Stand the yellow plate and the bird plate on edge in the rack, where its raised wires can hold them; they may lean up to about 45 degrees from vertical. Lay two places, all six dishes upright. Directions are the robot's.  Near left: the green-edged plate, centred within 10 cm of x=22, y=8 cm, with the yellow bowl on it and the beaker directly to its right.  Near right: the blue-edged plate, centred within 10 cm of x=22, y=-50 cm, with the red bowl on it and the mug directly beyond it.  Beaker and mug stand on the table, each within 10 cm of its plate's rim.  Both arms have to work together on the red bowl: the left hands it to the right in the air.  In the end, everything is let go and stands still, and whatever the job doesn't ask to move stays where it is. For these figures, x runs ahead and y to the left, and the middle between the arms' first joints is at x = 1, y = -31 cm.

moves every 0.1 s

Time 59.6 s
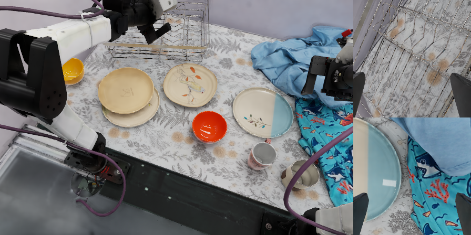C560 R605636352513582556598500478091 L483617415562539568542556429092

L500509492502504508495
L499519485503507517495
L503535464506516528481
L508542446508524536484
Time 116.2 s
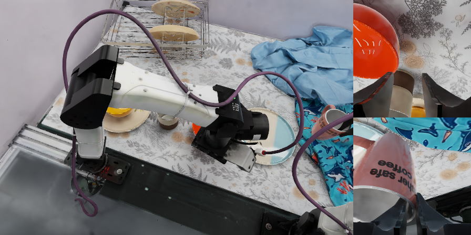C560 R609635319496600507551508414008 L517651319506599515449516415031

L503491508503497496500
L502491508503497496500
L502490508503497496500
L502490507503497496500
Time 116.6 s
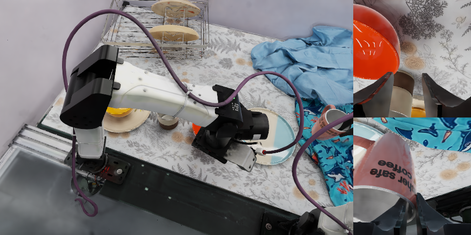C560 R609635319496600507551508414008 L518651319507599515450516415031

L502491507502497497500
L501494505502498498500
L501497504
L501498502
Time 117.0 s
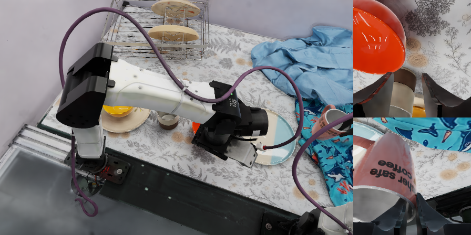C560 R609635319496600507551508414008 L518649321509598516452519414031

hold
hold
hold
hold
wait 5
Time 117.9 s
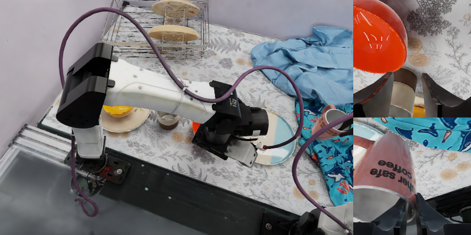C560 R609635319496600507551508414008 L518649321509598517452519414031

hold
hold
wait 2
R498499509499497500493 L504508503500501498500
R496497518498494501493 L509515507501501496500
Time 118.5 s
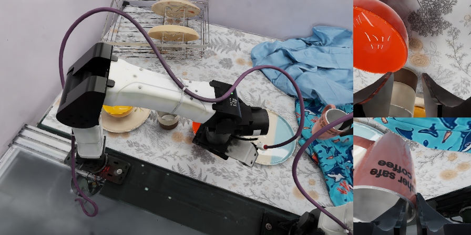C560 R610634320496600507551508415008 L519649321510598517453520414031

R491498549498487501493 L508526510501501497500
R484503573497482501493 L502537512501501500500
R471515590498477501493 L496538510501501503500
R462524593500476501493 L495536508501501505500
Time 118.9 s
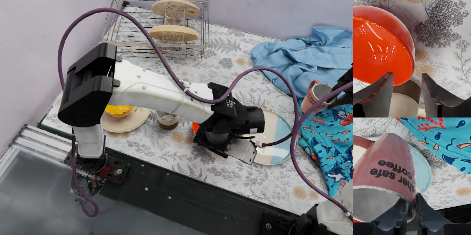C560 R607634340497600508564508423008 L520654324513598517454521414031

R455533576499478501493 L497528505501502505483
R452537562498481501493 L497522504501502504483
R459540542498486501493 L496518503500502504472
R468541530499489501493 L495517503500502504484
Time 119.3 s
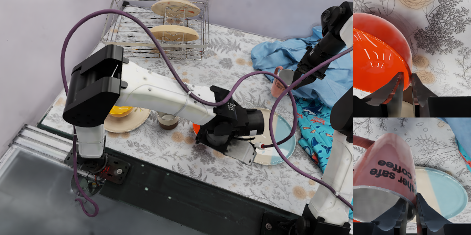C560 R591647365495600507580508440008 L520657324513598517454521414006

R482533512498494501493 L493507504501503504491
R492524504499497501493 L492496505502504505500
R499517501 L490472517513524505500
R499515499 L487448528524543505500
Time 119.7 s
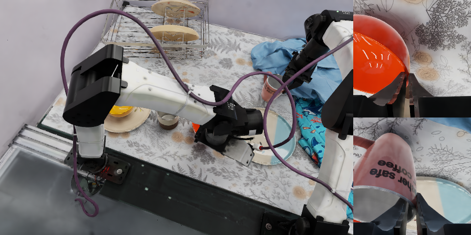C560 R588653367494600505582507443008 L519657325511598518450521416004

R499509499499499501523 L485437531529549501497
R499505501500499501523 L483436527531548499497
R499496491496499501521 L483457518525537501497
R498488482491499502500 L489478511520527503497
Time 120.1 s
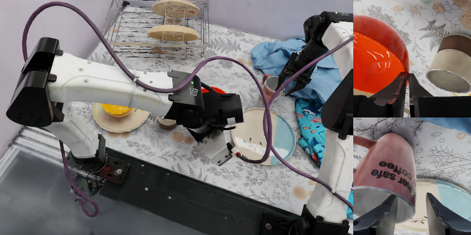C560 R588653367494600505582507443030 L513637333526590534421540453004

R489468487496492499500 L497493507513517504497
R481455492501484497500 L502498504508510502497
R458453488503473495500 L505497502506506500497
R437455481503464493500 L505497501504504499497
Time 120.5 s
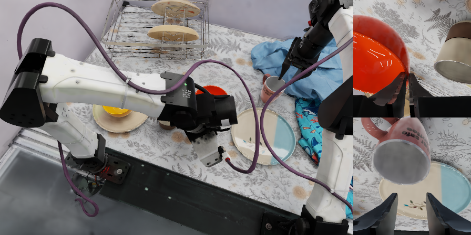C560 R585640368495599511587510452030 L512637334526589537416539463004

R422460468503457491500 L504498501504503499497
R419454462506455490500 L504498501503502498497
R425449457511454490500 L503499501503501498497
R431449457514455491500
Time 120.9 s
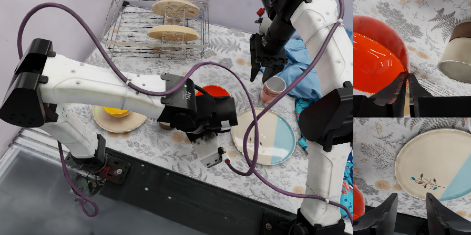C560 R554626357496599515600504501030 L513637334527588539415541466004

R441463455512459491500
R446474459511462493500 L500498500
R464491469508472494500
R478501480505481495500
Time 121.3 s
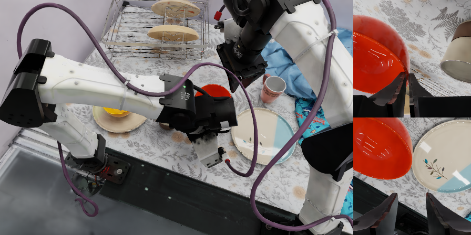C560 R535617342493597522592498539030 L514636334528587540416542467004

R492506492504490496500
R500507501503495496500
R501506503503497497500
R502502504503498498500
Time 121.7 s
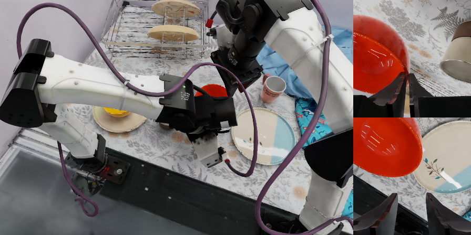C560 R534618340494597522590496544030 L514636334528587540416542467004

R502502503503499499500
R502501502
R502501502
R501500502
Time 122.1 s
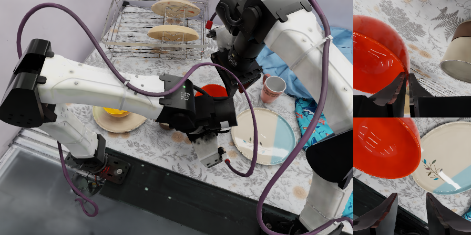C560 R535619340494597522590495544030 L514636334528587540416542467004

R501498502
hold
hold
hold
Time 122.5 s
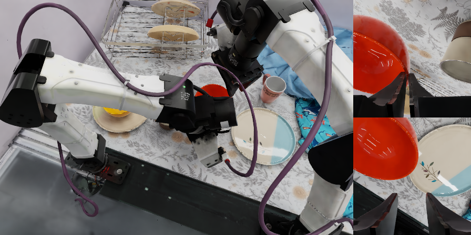C560 R535618341494597525589494544030 L514636334528587540416542467004

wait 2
R495508512503500503500
R491515525507499506500
R493529525506499505500
R494538521503499504500
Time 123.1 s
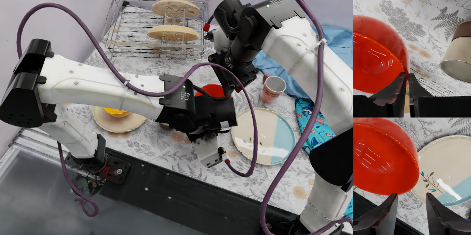C560 R534625344494596526589494545030 L514636334528587540416542467004

R497534514501500503500
R498527511500501503500
R497514509501500503484
R497507508501500503484
